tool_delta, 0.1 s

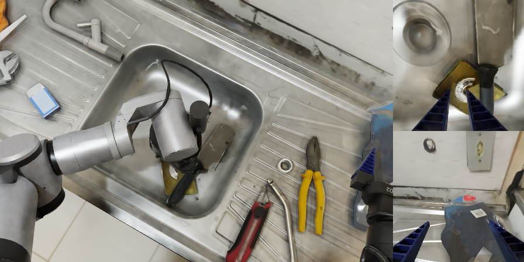R 399 804 176, 33 28 90, 93 4 -35, 103. L -55 1000 218, 0 100 0, 77 0 -63, 29. Camera 1029, 0 96 29, 100 0 0

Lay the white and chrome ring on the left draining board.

L500500506500500500499
